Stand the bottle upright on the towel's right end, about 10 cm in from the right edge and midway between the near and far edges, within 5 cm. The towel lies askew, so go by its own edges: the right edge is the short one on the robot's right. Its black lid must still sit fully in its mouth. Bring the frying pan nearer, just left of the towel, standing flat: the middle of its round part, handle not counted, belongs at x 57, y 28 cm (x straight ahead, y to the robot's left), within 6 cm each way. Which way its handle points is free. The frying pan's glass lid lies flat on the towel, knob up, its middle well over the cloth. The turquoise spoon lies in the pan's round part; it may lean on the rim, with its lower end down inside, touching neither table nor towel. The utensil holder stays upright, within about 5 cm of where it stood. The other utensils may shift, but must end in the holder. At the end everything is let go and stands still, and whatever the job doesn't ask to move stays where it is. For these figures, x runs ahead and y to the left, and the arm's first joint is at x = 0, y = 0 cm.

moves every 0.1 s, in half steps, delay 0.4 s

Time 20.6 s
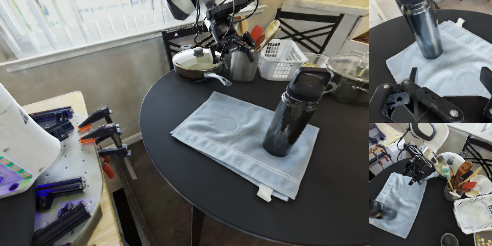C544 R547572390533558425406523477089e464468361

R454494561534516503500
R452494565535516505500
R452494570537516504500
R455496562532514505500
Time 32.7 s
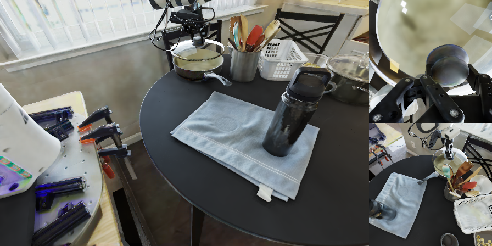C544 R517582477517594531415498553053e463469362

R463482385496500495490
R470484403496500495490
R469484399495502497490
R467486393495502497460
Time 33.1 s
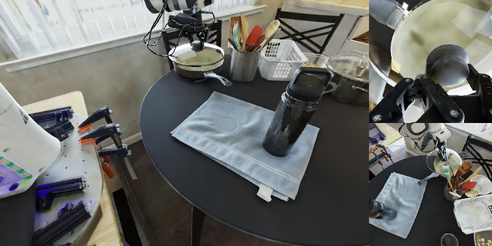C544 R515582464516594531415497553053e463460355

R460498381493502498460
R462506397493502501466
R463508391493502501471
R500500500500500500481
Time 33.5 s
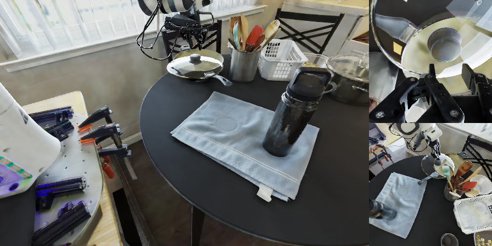C544 R513580454517593532415498552039e462454351

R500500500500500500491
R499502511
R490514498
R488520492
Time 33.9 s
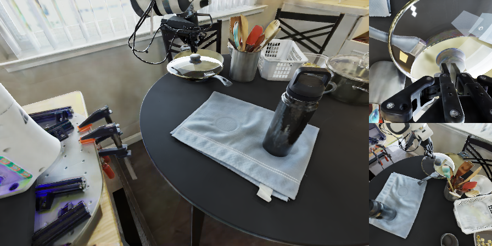C544 R512579443518593532415499552001e460448346

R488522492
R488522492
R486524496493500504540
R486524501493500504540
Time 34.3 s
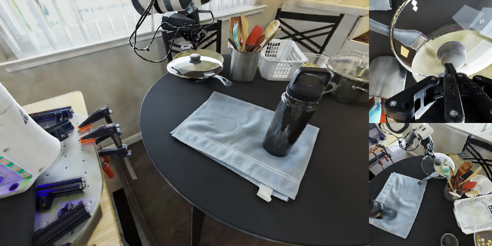C544 R513576445519592533415499552000e459447346

R486522511491500505540
R489520522488502504540
R491522530487502506540
R491522536485502504540
R493536539488504504537
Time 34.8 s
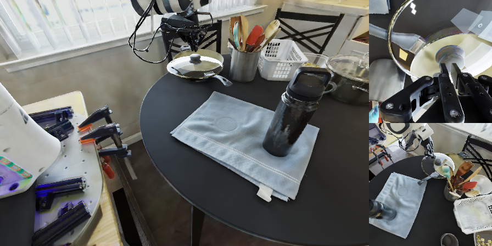C544 R511578445517593532415498552021e460448346

R495550538489504506528
R501564533491506505519
R507570525494506502510
R511566517496506501500
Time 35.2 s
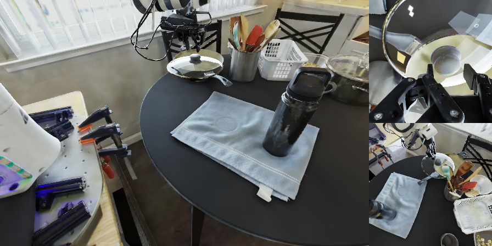C544 R510580449516595527414500551057e461451349

R512550511496504501500
R512540511
R512532511
R509530508
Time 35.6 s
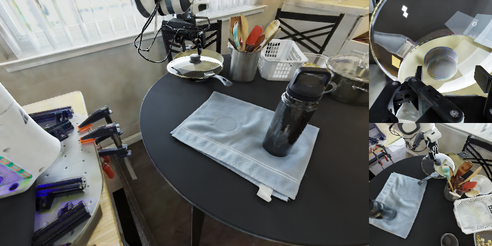C544 R509588453514596524414500551076e462456353

R506530508
R506530508
R506530508
R508532506
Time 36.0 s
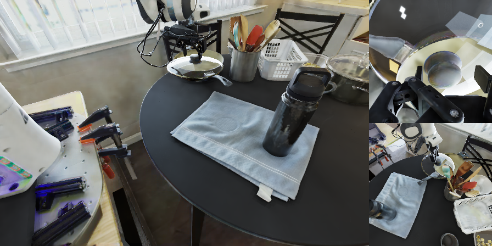C544 R510591454513596524414499552076e464460355

R507526505
R507520505
R505514503
R505510503
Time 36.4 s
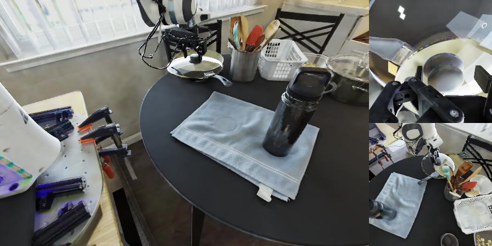C544 R511594455513596524415499552076e464462356

R504510502
R503510500
R501510502
R501508502
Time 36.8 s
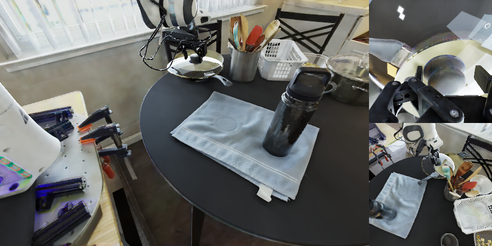C544 R511596455513596524415499552076e465464357

R501504502
hold
hold
hold
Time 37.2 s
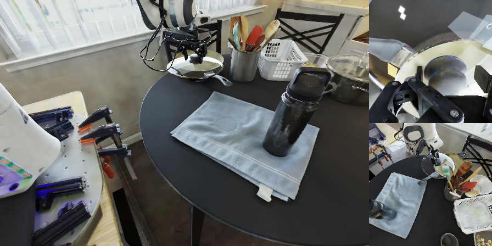C544 R511597455514596523415500552076e464464358

hold
hold
hold
hold
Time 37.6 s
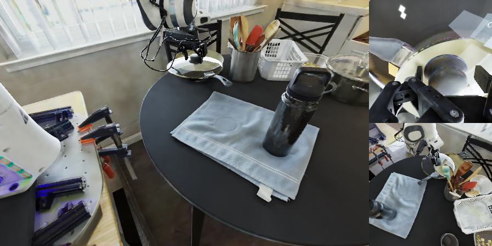C544 R511597455515596523415501552076e464464358

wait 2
R499502498500502500460
R499502498500502500460
R497504497500500500460
R493508495498500501460
R494510489498500501460
R494510489498500501460
R494510489497500503460
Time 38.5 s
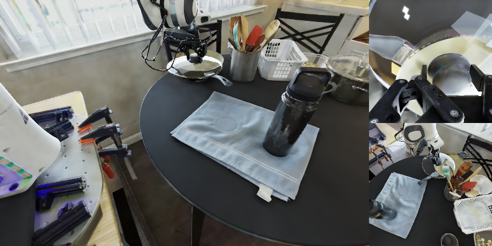C544 R512595456515596524415501553059e464464358

R494510489
R494510489
R494510489
R494510489
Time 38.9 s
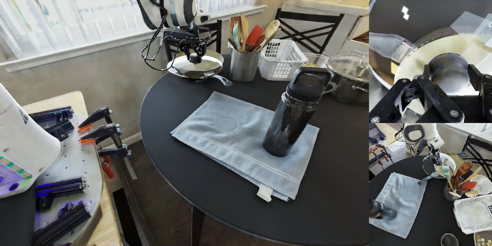C544 R512595456515596524415500553059e464464358

R494510489
R494510489
R494510489
R494510489
R494506489
R494502489
R494486489
R494470489
R494428489
R497388490
R497396487497500503460
R497408490500498500460
R495426491500496500460
R491440492
R491446495
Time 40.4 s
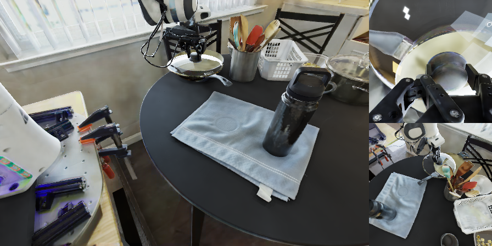C544 R512591456515596522416500554052e464462357

R493446495
R497446497
R503454497
R504468499
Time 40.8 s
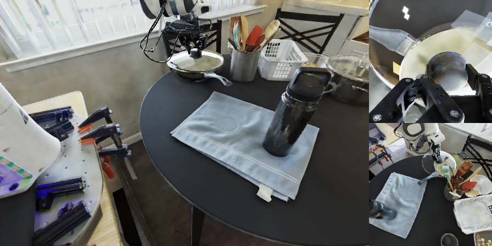C544 R512588456514596522416500554052e463459355

R503486500
hold
R500508503
R501508504
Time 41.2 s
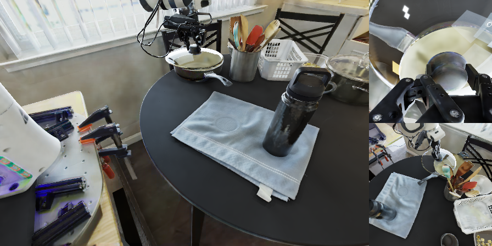C544 R511582455514596523415500553052e462456353

R505506506
R506504508
R506504508
R506504508
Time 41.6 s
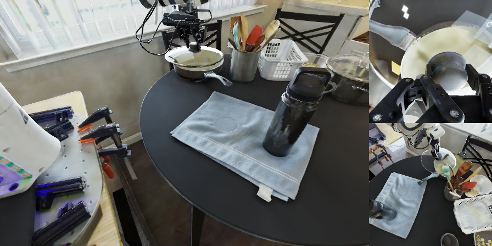C544 R511581454514597522415501552052e461454352

R505504509
R505504509
R505504509
R504502507
R502502506
R501500504
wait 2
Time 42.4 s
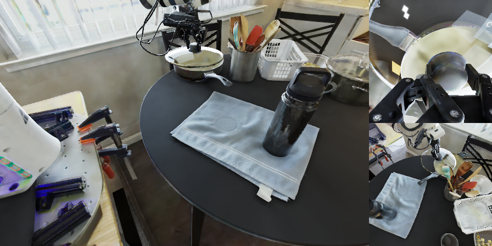C544 R511581455514596522415500553052e461455353

hold
hold
hold
hold
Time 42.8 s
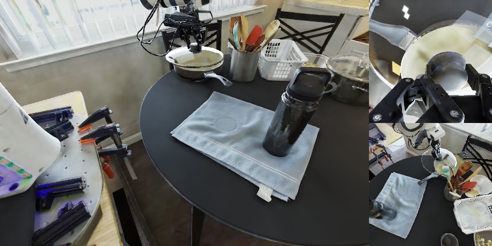C544 R512581455514596523415500553052e462455353

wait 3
R497498474500502500490
R495498450
R494496420500504497490
R491492394499506498490
R488484384497506497490
R485478378497506497490
R483474375497506497490
R481476379497506497490
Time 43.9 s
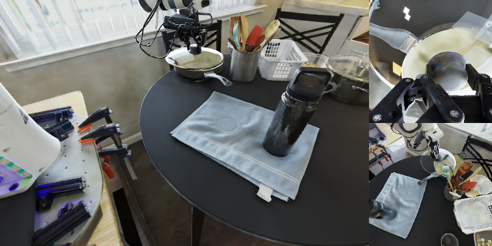C544 R512583451514596524416499554052e462453351

R483476377497506497490
R484478376497504497490
R484478382496504495490
R488478381496504495490
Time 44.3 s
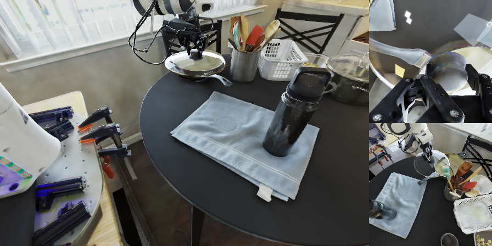C544 R512582436515596524417499556052e460448345

R488478381498504494490
R489478385
R490478384499502496490
R495480383497504497490
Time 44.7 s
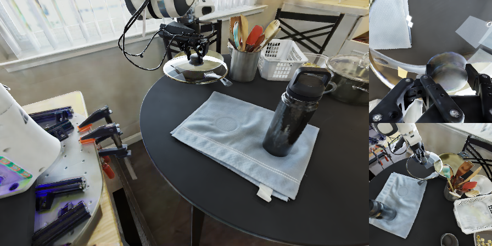C544 R512582422516596523419499559052e458442339

R496480387
R500480392497504497490
R502480392
R503480399500504497490
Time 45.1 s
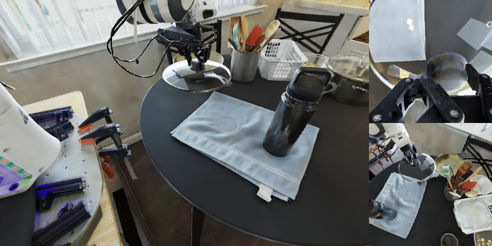C544 R513581408518596523421500561052e456438333

R511482403
R518484405500504497490
R522484413
R526490414500504497490
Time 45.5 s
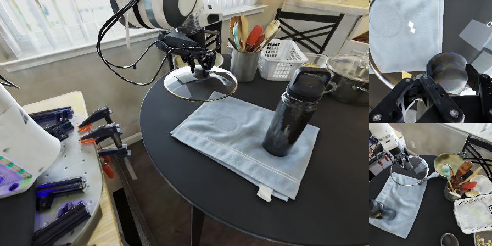C544 R515581395519596522422501563052e455436327

R530496416
R528500423500504497490
R522528438
R515554455
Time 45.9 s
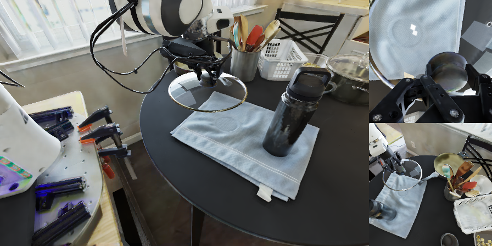C544 R522581380520596522424501565052e456435319

R506570469
R503586487
R501592502
R502590509
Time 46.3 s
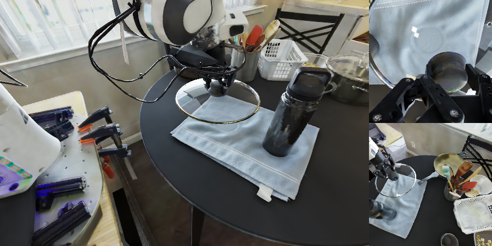C544 R527583368522595520426503567052e459436315

R502568512
R502558509
R504546505
R504542502
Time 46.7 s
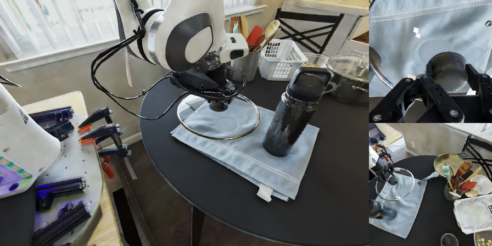C544 R527595365521595521426502567052e466443319

R501536502
R500532503
R497528503
R497524503
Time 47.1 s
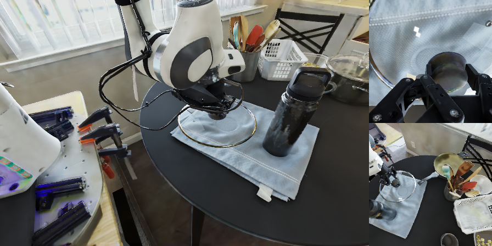C544 R528603366521595521424502565052e471449324

R497522503
R496522501
R497520500
R497514500
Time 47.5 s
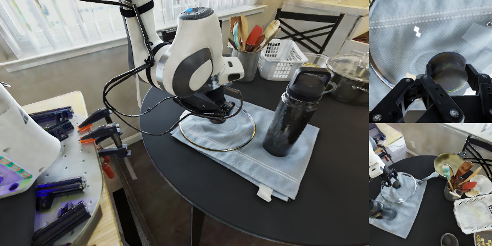C544 R528607366521595521424503565052e473453326

R497508500
R497504500
R494502499
R494500499
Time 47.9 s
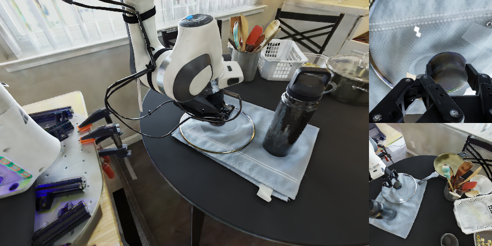C544 R528610366521595521424502565052e474455327

R493502498
R492500499
R493500498
R493500498
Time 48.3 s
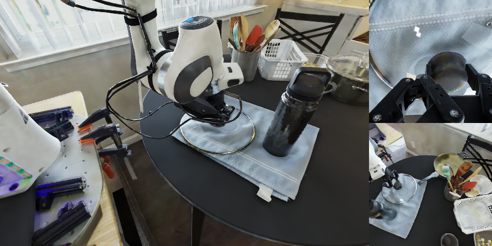C544 R528610366522595521424503566052e475456328

R493500498
R493500498
R494500499
R496500498
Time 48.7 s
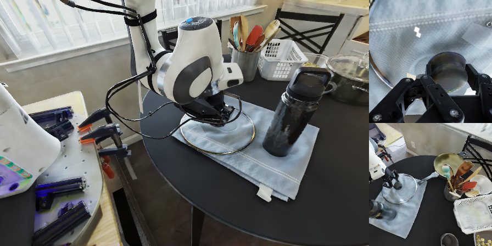C544 R528611366522595521425502566052e475456328

hold
hold
hold
R499498498500502500520
R499498498500502500520
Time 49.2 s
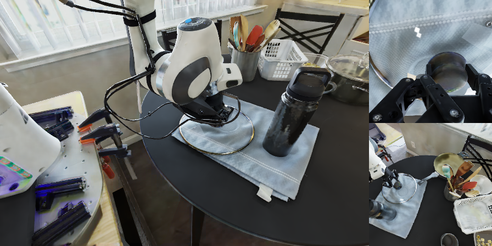C544 R528611366522595522425502566052e475456328

R500498500500502500520
R499500498498500501513
R496502498
R495504497
R495504497
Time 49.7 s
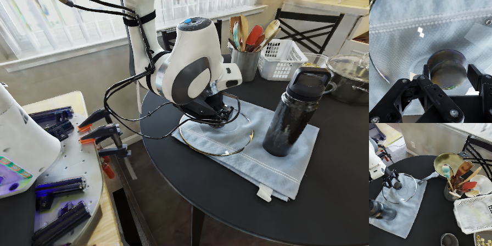C544 R528610367522595522425502567068e475456328

R497504497
R497504497
hold
hold
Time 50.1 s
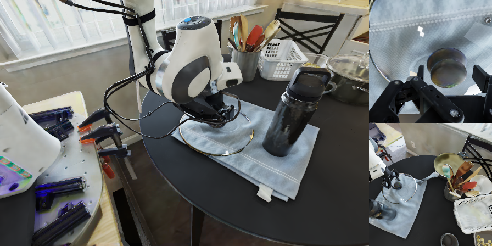C544 R528610367522595522425502567072e475455328

hold
R496472495501502502500
R492444491
R487402497502516506500
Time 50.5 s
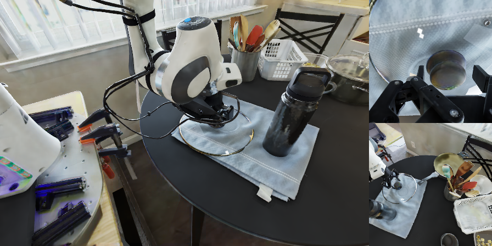C544 R527611366522595521425502567072e474455328

R485370504503528510500
R480382532503534513500
R476408553503534513500
R473440574503534513500
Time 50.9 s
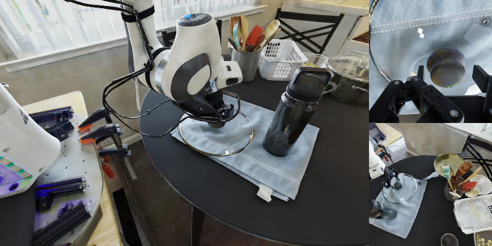C544 R527606366521595521427501568072e471451326

R470470589504532512500
R475486596504530512500
R482494598503530510500
R495496579504524507500
